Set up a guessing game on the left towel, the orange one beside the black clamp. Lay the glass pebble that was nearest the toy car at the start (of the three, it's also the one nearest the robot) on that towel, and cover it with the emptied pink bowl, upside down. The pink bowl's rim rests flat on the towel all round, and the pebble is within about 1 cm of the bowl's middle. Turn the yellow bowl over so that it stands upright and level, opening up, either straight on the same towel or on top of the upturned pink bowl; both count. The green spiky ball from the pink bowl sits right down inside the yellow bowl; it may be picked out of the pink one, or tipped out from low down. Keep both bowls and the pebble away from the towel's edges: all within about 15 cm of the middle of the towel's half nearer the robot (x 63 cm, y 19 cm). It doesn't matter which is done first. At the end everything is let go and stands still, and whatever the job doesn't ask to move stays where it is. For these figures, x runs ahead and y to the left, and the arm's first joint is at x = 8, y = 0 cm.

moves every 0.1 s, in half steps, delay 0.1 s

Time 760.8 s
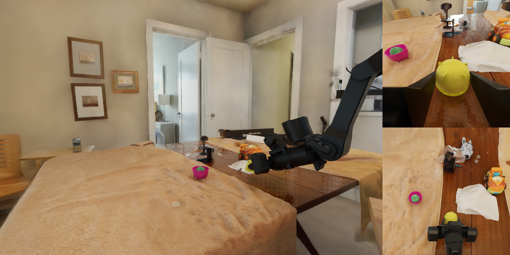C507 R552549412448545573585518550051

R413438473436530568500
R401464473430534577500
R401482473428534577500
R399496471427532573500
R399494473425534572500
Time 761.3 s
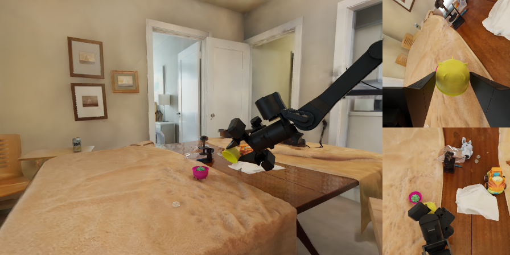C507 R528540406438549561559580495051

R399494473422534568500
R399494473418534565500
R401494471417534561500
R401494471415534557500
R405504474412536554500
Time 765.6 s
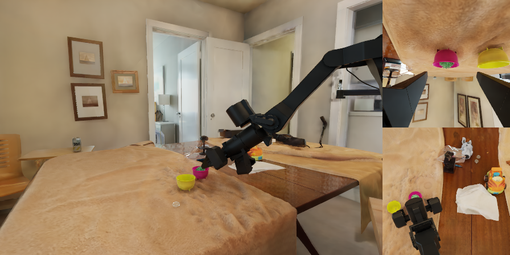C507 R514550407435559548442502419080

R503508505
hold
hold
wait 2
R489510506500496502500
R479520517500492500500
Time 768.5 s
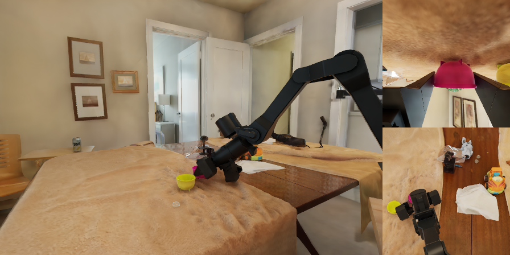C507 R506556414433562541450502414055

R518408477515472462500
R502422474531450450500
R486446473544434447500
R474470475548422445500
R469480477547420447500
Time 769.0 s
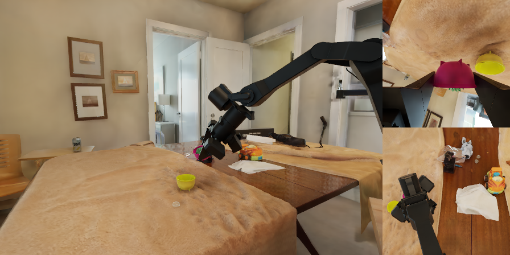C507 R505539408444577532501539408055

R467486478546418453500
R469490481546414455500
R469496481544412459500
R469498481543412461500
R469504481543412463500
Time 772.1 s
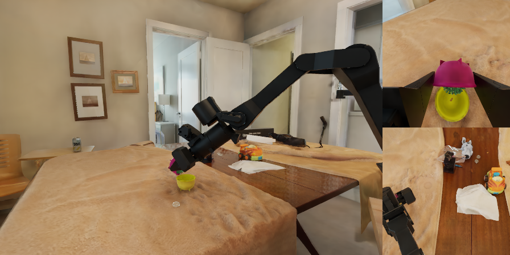C507 R487547395425557535542500591056

R507496497513502529500
R506498499511502528500
R507498497512500526500
R500490478508496515500
R492480454503494507500
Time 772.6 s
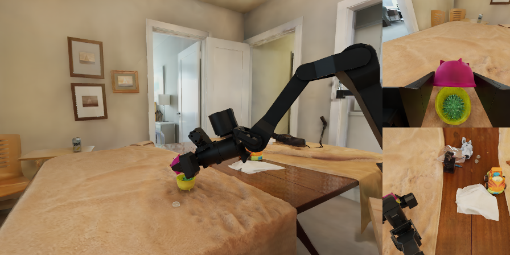C507 R488546393415536539542500591056

R479484419502480502500
R476494401503470505500
R476526403501472504500
R478548413501480504500
R485554443500492502500
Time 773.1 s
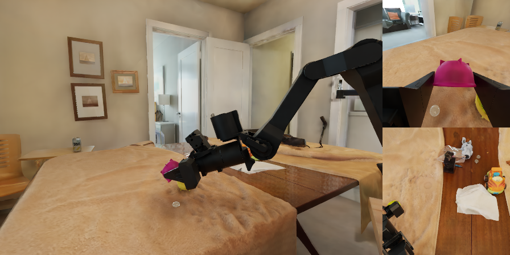C507 R482548371408532522523500597056

R492544464
R496522487
R499508496
hold
hold
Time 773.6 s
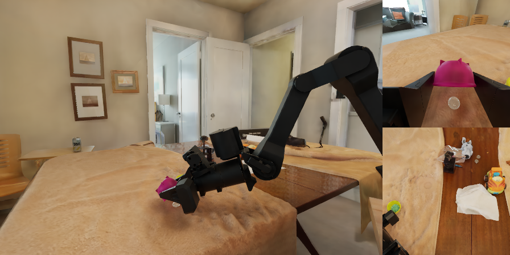C507 R481554367408532522523500597056

hold
R500508502
R499514504
R499518504
R502522502
R504520499
R509516497
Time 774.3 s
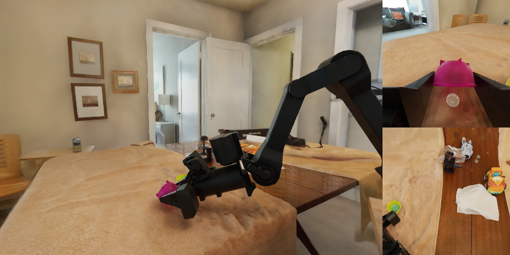C507 R481557367407531522523500597056

R511518498499500494500
R513524496498500489500
R513526496496500487500
R513528496496500487500
R509526497498500488500
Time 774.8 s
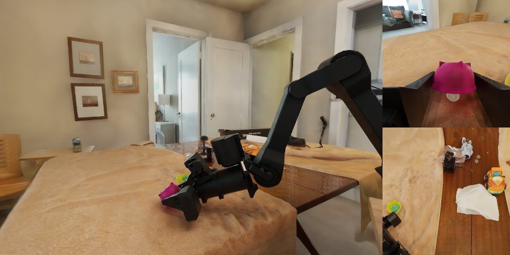C507 R483559367409535522523500597056

R507522497498500489500
R506516499499500494509
R504514499
R502508500
R504508501
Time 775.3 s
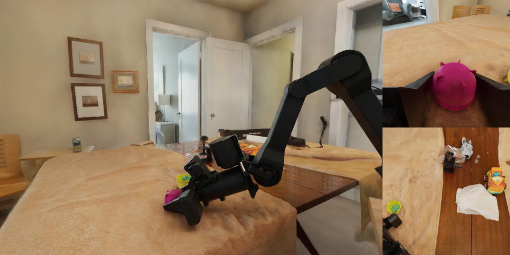C507 R484562367410539521523500597057

R502506498
R502508498
R502508498
R502506500
R504506501
R502506500
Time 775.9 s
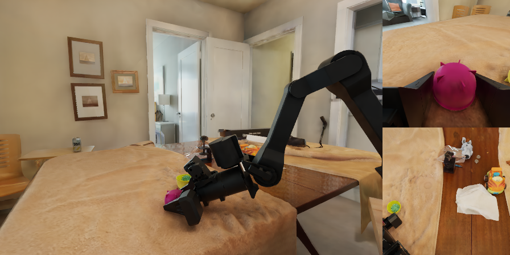C507 R484562367410539521523500597057

R502504498500500498524
R502502498498500498524
R502500498498500498514
R501498496
R507476495
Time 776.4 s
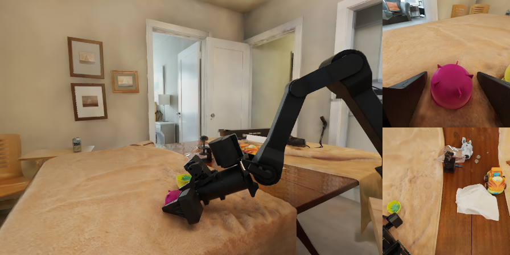C507 R484561367411540522524500597081

R511454496499500496500
R530436503496502485500
R549430512494506477500
R571438522490512466500
R584446528489514460500
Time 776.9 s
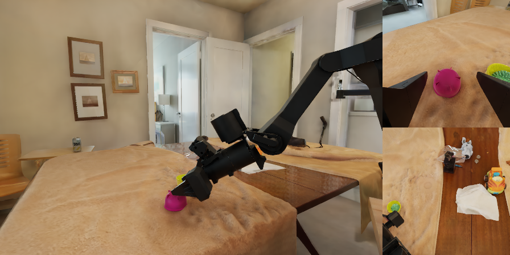C507 R493548368419555522527500596081

R569462524490512466500
R548474516493508479500
R521486508497504491500
R506494503
R498496502
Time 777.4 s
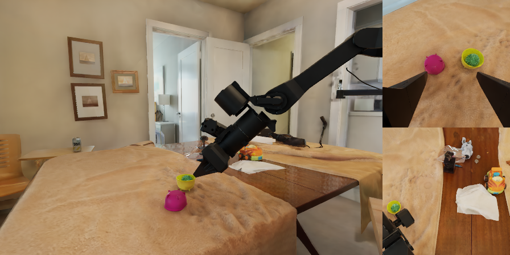C507 R504542372432569524533500594081

hold
hold
hold
hold
hold
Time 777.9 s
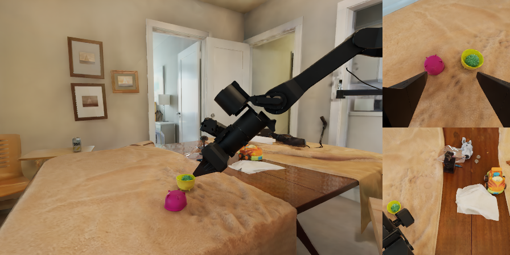C507 R504542372432569524533500594081

hold
hold
hold
hold
hold
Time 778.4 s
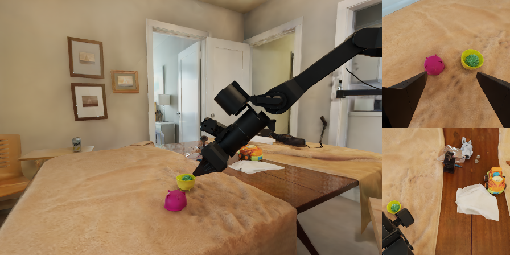C507 R504542372432569524533500594081

hold
hold
hold
hold
hold
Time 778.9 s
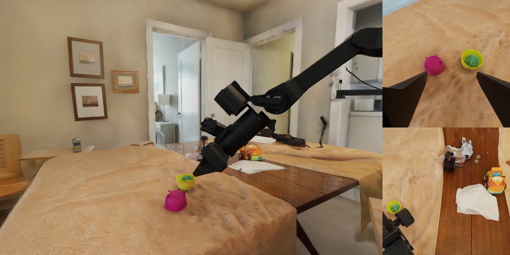C507 R504542372432569524533500594081

done
